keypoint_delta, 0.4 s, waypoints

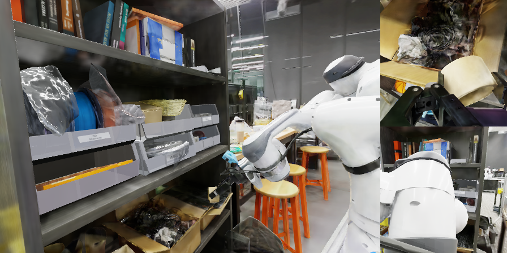R 80 375 743, -77 63 13, 30 17 94, 61. Camera 624, -1 11 99, 100 5 0

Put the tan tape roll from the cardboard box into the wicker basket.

R498489494507500535482487461
